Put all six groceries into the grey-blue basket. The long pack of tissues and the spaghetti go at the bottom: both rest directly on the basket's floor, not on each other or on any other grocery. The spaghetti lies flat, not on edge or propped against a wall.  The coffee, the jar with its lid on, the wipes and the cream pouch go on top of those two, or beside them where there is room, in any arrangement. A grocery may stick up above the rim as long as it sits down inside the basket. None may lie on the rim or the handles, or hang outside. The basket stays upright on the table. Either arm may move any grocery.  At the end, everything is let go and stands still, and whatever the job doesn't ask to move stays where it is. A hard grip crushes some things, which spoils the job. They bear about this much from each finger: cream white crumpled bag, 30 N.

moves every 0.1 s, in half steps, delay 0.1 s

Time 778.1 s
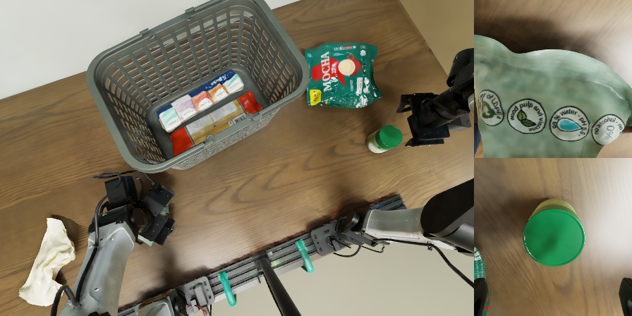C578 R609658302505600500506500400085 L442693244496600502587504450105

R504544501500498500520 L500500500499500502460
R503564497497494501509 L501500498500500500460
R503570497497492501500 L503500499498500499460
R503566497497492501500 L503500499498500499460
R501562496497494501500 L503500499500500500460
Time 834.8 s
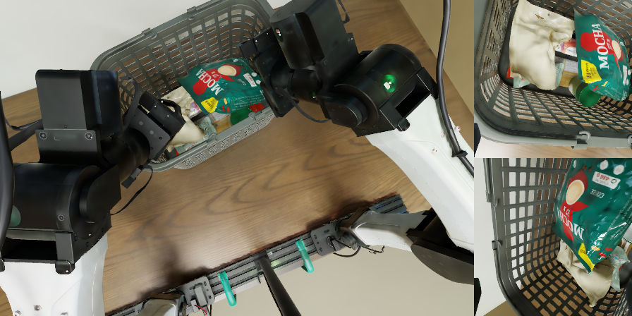C578 R507609314458574552549567444093 L465608284502587550568462563105

hold
hold
hold
hold
hold
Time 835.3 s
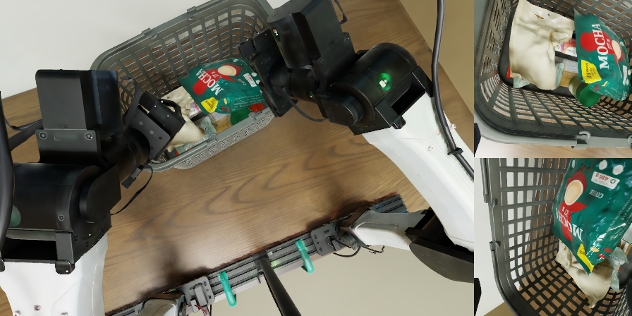C578 R507610314458575552549566444093 L465608284502587550568462563105

hold
hold
hold
hold
hold
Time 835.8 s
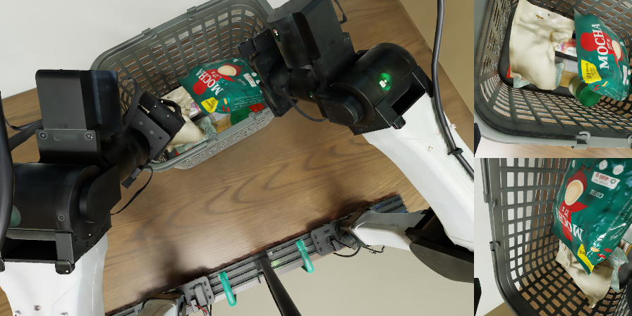C578 R507610314458575552549566444093 L465608284502587550568462563105

hold
hold
hold
hold
hold
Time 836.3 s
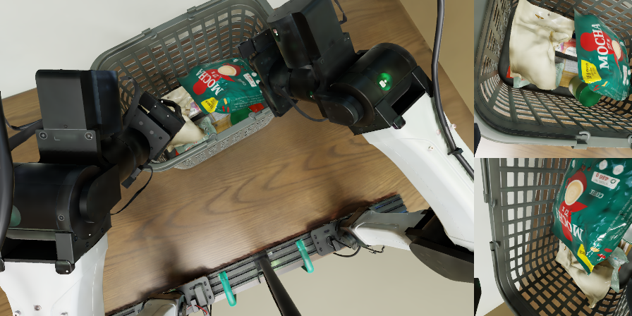C578 R507610314458575552549566444093 L465608284502587550568462563105

done
